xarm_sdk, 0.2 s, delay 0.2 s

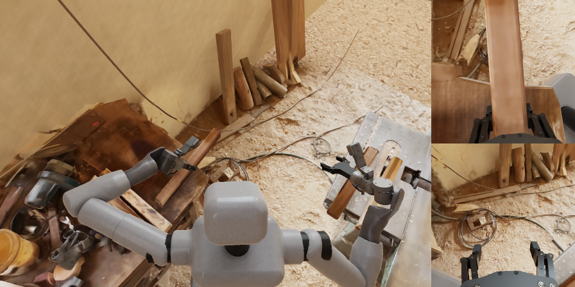R 369 -433 205, 76 30 -58, 38 -93 1, 72. L 424 186 89, 39 -26 -88, -59 -80 -2, 44. Camera -140 43 1194, 53 1 -85, -1 -100 -2
right.set_servo_cartesian([369.4, -432.6, 204.6, 178.9, -54.8, 23.0])
right.set_gripper_position(850)
left.set_servo_cartesian([423.6, 185.7, 89.5, -178.5, -27.8, -37.1])
left.set_gripper_position(515)

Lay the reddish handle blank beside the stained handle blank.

left.set_servo_cartesian([418.2, 180.5, 87.1, -177.8, -27.3, -50.9])
left.set_gripper_position(0)
